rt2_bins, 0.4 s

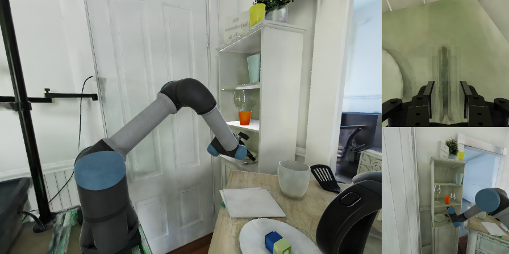R 814 135 44, 63 -32 -70, -45 -89 0, 26. Camera 7 -458 434, 51 84 -18, 85 -53 -4

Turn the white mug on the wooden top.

0 115 135 130 128 128 128 177
